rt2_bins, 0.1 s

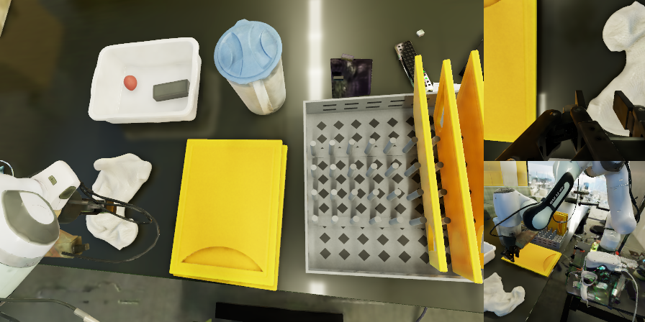R 511 321 222, 6 -5 -100, -4 100 -5, 36. Camera 453 -195 906, 25 24 -94, 6 -97 -24

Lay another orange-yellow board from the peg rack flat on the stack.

0 131 106 133 127 126 128 152
